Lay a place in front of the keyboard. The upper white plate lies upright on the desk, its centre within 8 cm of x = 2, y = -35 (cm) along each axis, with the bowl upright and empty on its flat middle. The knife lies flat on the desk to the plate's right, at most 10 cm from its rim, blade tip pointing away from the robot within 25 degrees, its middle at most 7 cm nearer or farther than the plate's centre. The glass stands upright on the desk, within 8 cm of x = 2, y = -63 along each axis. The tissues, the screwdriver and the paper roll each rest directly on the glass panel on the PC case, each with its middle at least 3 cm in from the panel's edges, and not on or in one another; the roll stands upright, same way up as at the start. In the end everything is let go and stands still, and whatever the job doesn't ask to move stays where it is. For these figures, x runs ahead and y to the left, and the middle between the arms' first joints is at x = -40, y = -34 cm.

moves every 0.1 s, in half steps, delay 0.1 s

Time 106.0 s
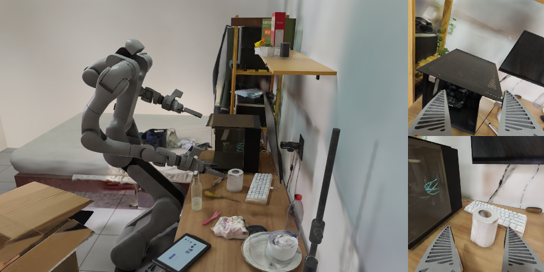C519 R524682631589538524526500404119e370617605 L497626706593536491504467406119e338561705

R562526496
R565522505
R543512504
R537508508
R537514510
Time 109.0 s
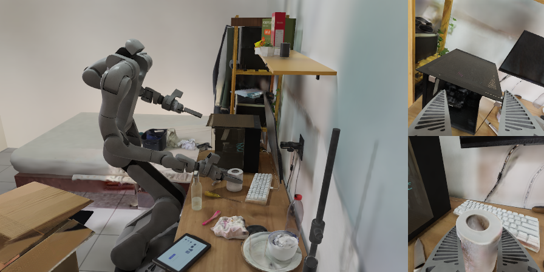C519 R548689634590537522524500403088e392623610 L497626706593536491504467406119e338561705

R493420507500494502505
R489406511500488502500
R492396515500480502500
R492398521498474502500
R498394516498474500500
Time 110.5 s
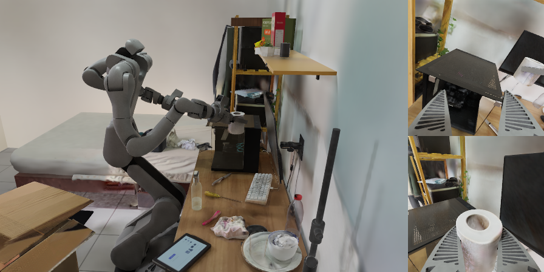C519 R547612655562538569574501433088e427624588 L497626706593536491504467406119e338561705

R516460559500494498500
R517478563
R521486562500498500500
R517492565
R519496562
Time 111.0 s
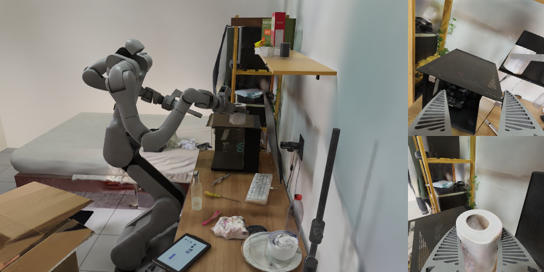C519 R551607672559538571577500436088e438620595 L497626706593536491504467406119e338561705

R517498565
R517496567
R517494567
R517492567
R517492569
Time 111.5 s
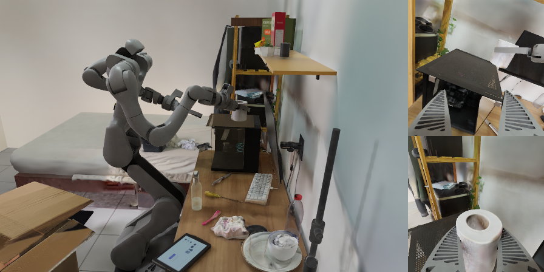C519 R555608689559538571577500436087e441617606 L497626706593536491504467406119e338561705

R517492569
R517494569
R517494569
R517494569
R517492569
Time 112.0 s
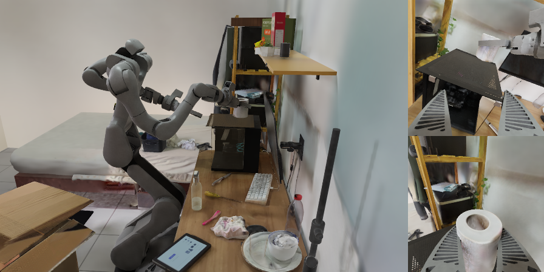C519 R559608706559538571577500436087e444612617 L497626706593536491504467406119e338561705

R515492569
R515492571
R515494571
R515494569e519472524
R508492541e521484504
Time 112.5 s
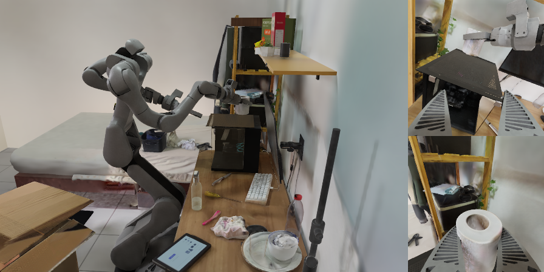C519 R563609724559538571577501436087e446607626 L497626706593536491504467406119e338561705

R511504527
R511518529
R506518536
R502508524e513496493
R501510512e514502480
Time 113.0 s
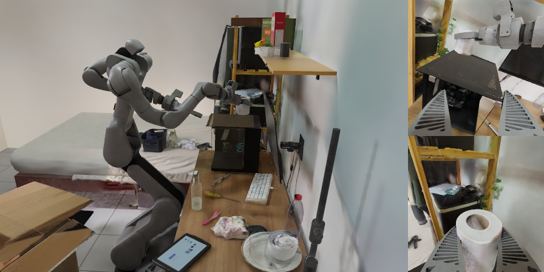C519 R564612732559538572577501436087e448604628 L497626706593536491504467406119e338561705

R510516495
R504518498
R500514502
R498516502e508506483
R498518502e510506479
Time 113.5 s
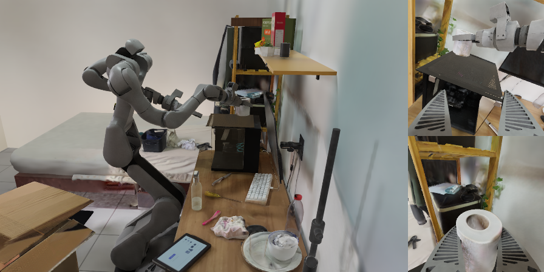C519 R564615732559538571577501436087e449605625 L497626706593536491504467406119e338561705

R508512495
R504508498
R500506500
R500504500502500500534
R498504502500500500534e510500485
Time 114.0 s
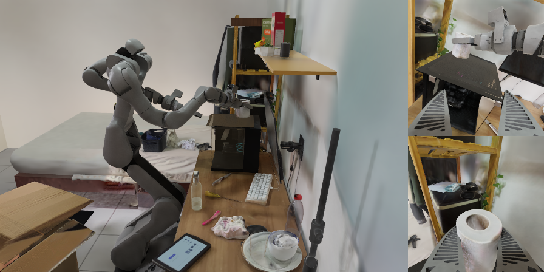C519 R565617732560537571577500436100e450606623 L497626706593536491504467406119e338561705

R496506502500500502520e510500485
R507500493
R504498496
hold
hold
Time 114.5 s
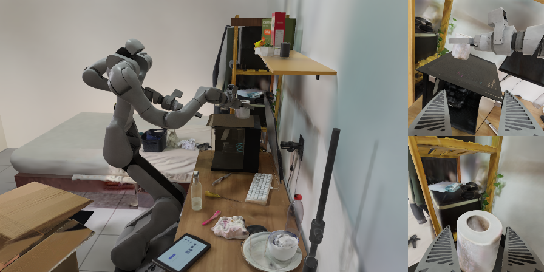C519 R565617732560537571577500436119e451606621 L497626706593536491504467406119e338561705

hold
hold
R484490482
R470480465
R461486452
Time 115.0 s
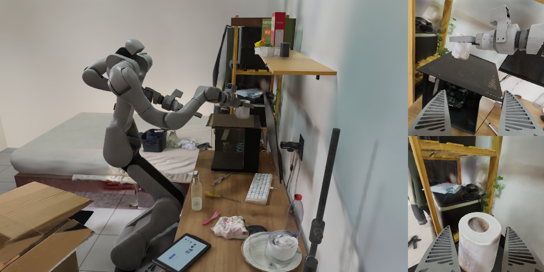C519 R562614729560536571577500436119e450608618 L497626706593536491504467406119e338561705

R458488446
R458492442498498502495
R459498438496496502495
R465508435494492505490
R467514433494488505490e515508428
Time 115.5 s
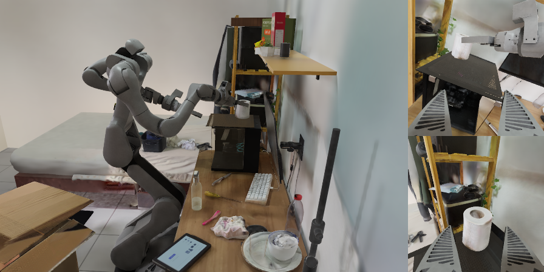C519 R552610715557538573579500439110e448613608 L497626706593536491504467406119e338561705

R472516428492486503490e520502418
R480514426490486501490
R480512428492488503490
R478512428492488503490
R476514428492486503490
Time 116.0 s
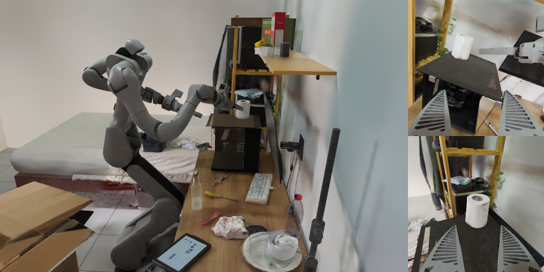C519 R544613699545543578586500450089e451613589 L497626706593536491504467406119e338561705

R478514428490486503490
R480510428492486501490e511474412
R481506430494486501490e507472411
R484506423492488501490
R482506425492488501490
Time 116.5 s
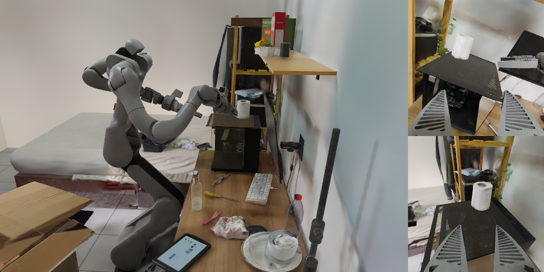C519 R537616682533550580593500462067e452608570 L497626706593536491504467406119e338561705

R481508430492486501490
R481510430492486501490
R483514429492484501490
R483518431492482501490
R485528431488480497492
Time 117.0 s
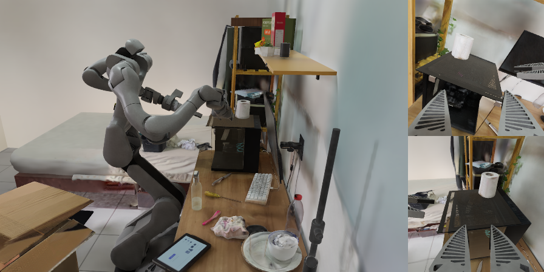C519 R530619665519555581597500477046e450600554 L497626706593536491504467406119e338561705

R487532433487478495500
R489536437487476495500
R490540439487474495500
R492542445487472493500
R495546448487472491500
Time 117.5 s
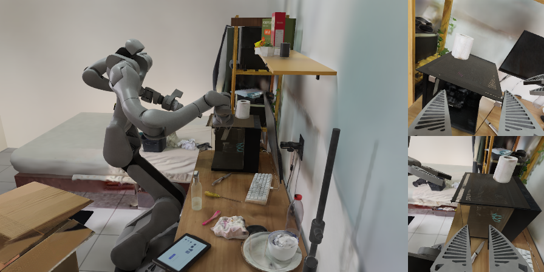C519 R525630650502563577600495501042e451593547 L497626706593536491504467406119e338561705

R495548454485470492500
R495552456485468492500e530468499
R498548462487468491500e534466500
R507540453487468489500
R504546457487468489500
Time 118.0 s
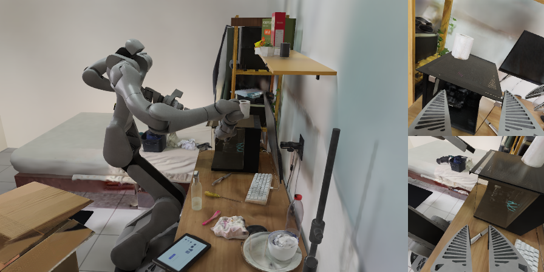C519 R522645638486573567595491530042e456588547 L497626706593536491504467406119e338561705

R496552464487466489500
R502546460485466490500
R508540459487468487500
R508536461489468487500
R500548460485466490500e537470526
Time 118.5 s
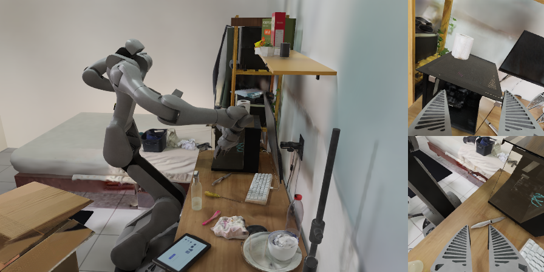C519 R519661628474582551581490558042e465582552 L497626706593536491504467406119e338561705

R502548462485466490500
R506544463487466489500
R496552462487466491500
R498550462487468491500
R496530478491480495500
